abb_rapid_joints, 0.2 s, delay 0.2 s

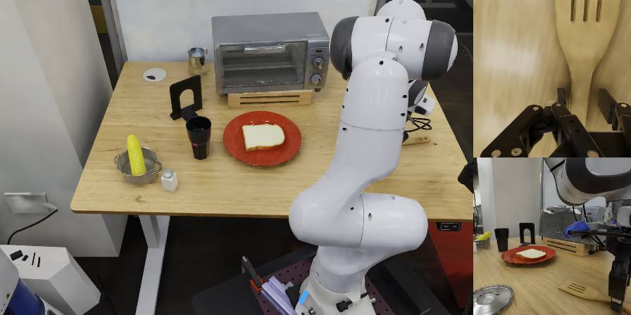R joints -30 27 -22 -120 16 144 40, 347 -458 14, -2 2 -100, 97 -24 -3, 42. Camera -303 399 969, 61 -29 -73, -42 -91 0
MoveAbsJ [-30.4,27.2,-22.0,-120.2,16.3,144.3,39.8], vmax, fine, tool0;
g_MoveTo 42.0;

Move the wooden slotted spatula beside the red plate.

MoveAbsJ [-30.4,27.4,-22.0,-120.5,16.4,146.0,39.8], vmax, fine, tool0;
g_MoveTo 41.7;
